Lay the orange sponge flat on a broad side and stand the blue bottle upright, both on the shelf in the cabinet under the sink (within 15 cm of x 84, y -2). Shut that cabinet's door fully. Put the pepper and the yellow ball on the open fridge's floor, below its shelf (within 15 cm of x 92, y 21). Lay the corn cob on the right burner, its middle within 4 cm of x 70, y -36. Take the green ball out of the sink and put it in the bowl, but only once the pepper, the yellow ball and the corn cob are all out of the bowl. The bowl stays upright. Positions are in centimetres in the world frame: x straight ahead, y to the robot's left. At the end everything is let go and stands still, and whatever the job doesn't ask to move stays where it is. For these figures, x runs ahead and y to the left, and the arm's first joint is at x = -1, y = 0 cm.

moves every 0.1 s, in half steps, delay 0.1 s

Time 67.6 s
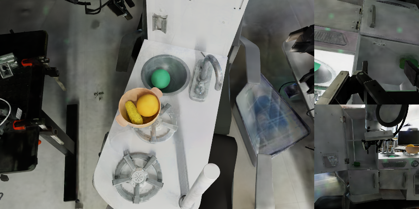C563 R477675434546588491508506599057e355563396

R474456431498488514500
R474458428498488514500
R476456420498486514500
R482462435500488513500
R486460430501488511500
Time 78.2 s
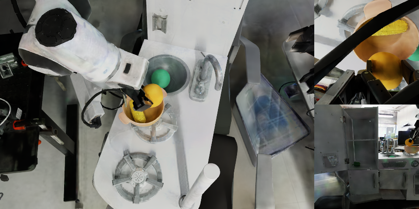C563 R492660345537592513460503592045e358564356

R435496589496514507490
R437508590495516506490
R449510564496514505490
R450508562495516503490
R451506561495518503490
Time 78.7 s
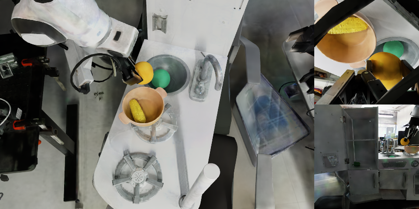C563 R486659362535593511465503593045e353558363

R449506572493518502490
R455504559494516500490
R456504562496516499490
R454504563496518499490
R452506572494518500490
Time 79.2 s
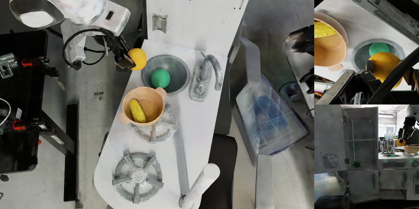C563 R480661376535594505472506596045e349555370

R459504557496516502490
R463506563497516500490
R466508563497518497490
R466514571497520497490
R471512556498516499490
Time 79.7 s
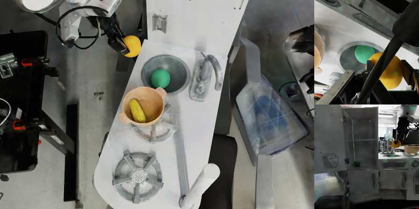C563 R476662391535594500479508597045e348554375

R474514562500516497490
R481516563500518494490
R483522572498520493490
R485522558500518494490
R494528563502518494490
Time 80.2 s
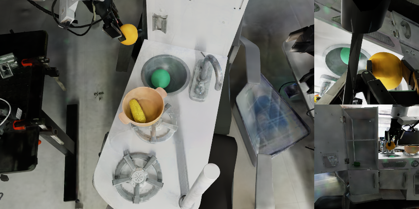C563 R473665405537593496486510599045e347554381

R502534562502520491490
R509538570502522491490
R510534556501518493490
R519536561502518491490
R530536564502520488490
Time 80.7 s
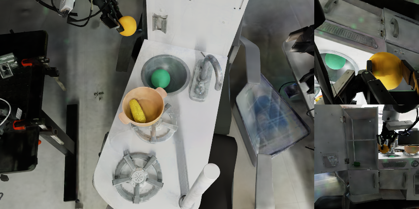C563 R472670418540592494495509599045e350557387

R536540572503522487490
R532536558502518488490
R539540559502518488490
R546542557502520486490
R552548565501522483490
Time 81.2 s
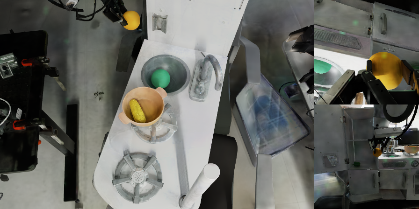C563 R475676429545589491505507600045e354562396

R545540552502518486490
R554546548501516483490
R567550541501516480490
R579556540502518476490
R565546531501514480490
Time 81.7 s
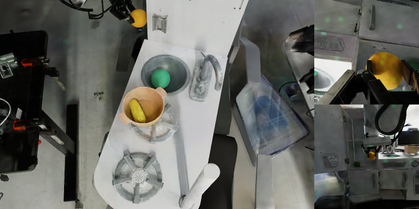C563 R481683438550586488514505599045e358570404

R572550524500512479490
R582550514499512476490
R594552506500512472490
R580542505501508477490
R586540504499506476490
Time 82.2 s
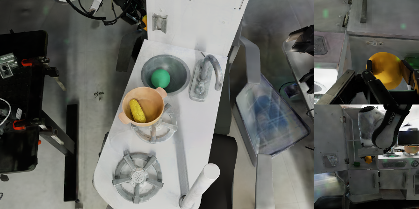C563 R492693441559580485521503598044e363582413

R591536501498506475460
R598530499498506472465
R582526502498504477473
R574522502497502479478
R500500500500500500488
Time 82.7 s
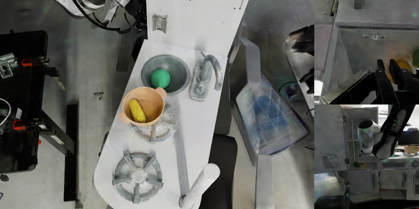C563 R505700439567572482525501597003e368596418

R500500500500500500500
R494492500
R496492499
R496492499
R495492496
